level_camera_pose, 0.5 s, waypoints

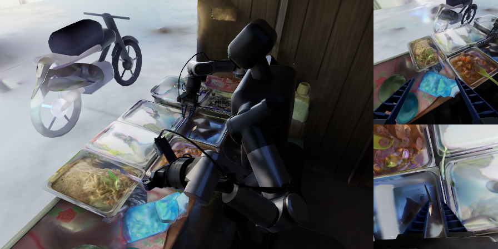R -3 814 1217, -19 94 -30, -84 1 55, 28. L -101 637 614, -56 57 60, 75 4 65, 101. Camera 926, 0 58 82, 100 0 0
R499703554481594470416501555028 L475659403444557560575504565101

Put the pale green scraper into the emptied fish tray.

R481696540480593469416500554035
